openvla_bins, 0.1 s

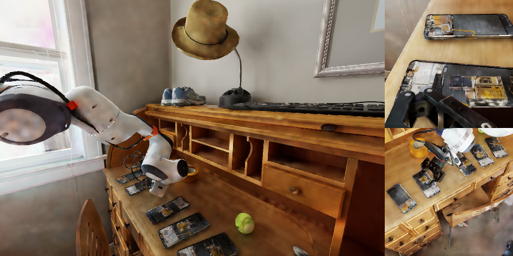R -257 291 842, -66 39 64, 65 -14 75, 82. Camera 638, 0 -98 -19

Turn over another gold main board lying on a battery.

128 128 128 128 128 128 245
